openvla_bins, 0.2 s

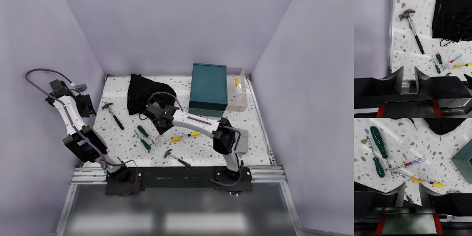R -67 56 925, -15 8 98, 82 -55 17, 41. L -468 -21 887, 2 8 100, 97 -23 0, 30. Camera 964, 0 -49 -87

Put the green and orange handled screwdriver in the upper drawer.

109 138 128 124 122 125 133 128 128 128 128 128 128 88
